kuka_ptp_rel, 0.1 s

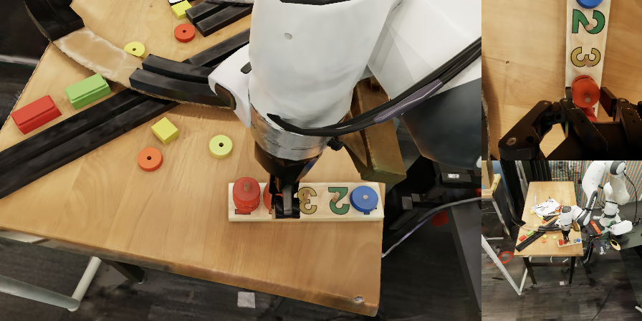R joints 15 16 5 -137 -4 153 23, 470 178 48, -1 0 -100, -2 100 0, 37. Camera 519 388 544, 0 -46 -89, -100 -1 0

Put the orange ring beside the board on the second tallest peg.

PTP_REL {A1 0.01, A2 0.03, A3 0.01, A4 -0.03, A5 -0.03, A6 0.07, A7 0.05}
GRIP(20.4)
